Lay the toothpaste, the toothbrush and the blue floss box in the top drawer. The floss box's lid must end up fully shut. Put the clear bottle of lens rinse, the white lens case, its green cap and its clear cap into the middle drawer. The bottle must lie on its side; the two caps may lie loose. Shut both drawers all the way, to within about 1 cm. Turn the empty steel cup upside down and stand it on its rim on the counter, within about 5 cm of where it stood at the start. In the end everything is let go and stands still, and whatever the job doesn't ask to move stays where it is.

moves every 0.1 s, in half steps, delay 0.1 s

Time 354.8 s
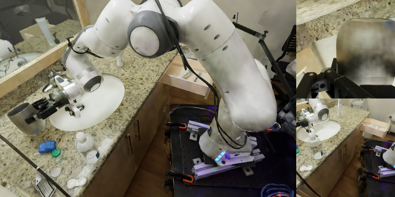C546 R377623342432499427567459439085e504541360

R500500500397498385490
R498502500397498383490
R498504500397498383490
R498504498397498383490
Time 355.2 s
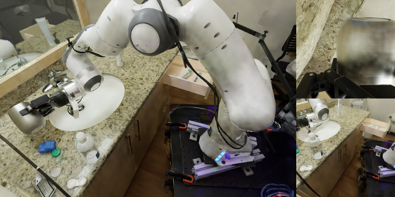C546 R377622342432498427529408476085e505541362

R498506498395498381490
R498506498395498381490
R496506500395498381490
R496504500395498381490
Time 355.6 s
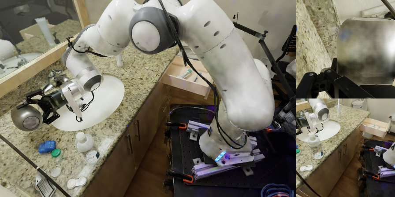C546 R377622342432498427475407526085e505541364

R496504500394498379490
R498506498394498379490
R498506498407498392490
R498506498420498405490
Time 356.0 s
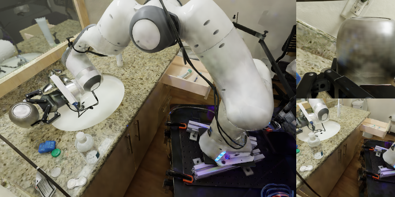C546 R377622343432498427438449559085e505542365

R496522500449500436490
R494538501473500458490
R494556503488500473490
R492568503496500480490
